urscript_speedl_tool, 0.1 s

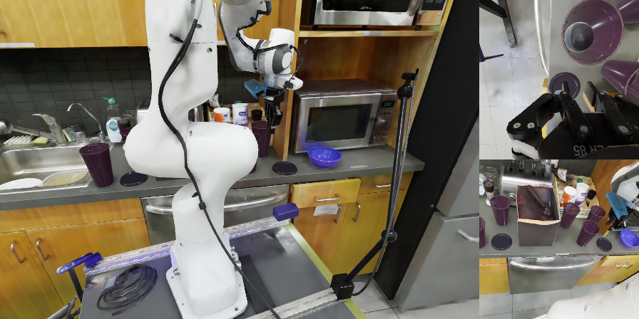R 118 371 933, -6 100 3, -21 -4 98, 32. Camera 710, 0 48 88, 100 0 0

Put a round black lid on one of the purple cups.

speedl(in_tool([-0.085, -0.062, 0.075, 0.00, -0.05, -0.29]), a=5)
rq_move(162)
